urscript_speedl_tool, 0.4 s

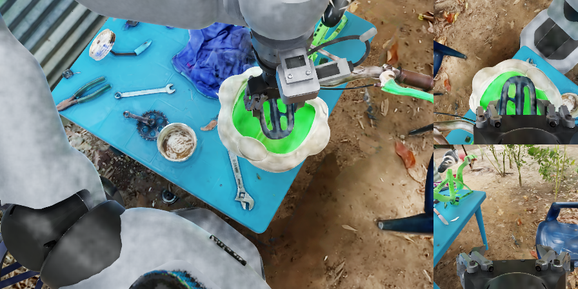R 483 722 -143, 20 58 79, 97 2 -26, 90. L 106 619 215, 12 99 -12, -98 9 -18, 64. Camera 1036, 0 97 25, 100 0 0

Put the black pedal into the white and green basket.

speedl(in_tool([0.000, 0.000, 0.000, 0.00, 0.00, 0.00]), a=5) # right
rq_move(0) # right
speedl(in_tool([-0.020, -0.026, -0.002, 0.00, 0.00, -0.01]), a=5) # left
rq_move(106) # left
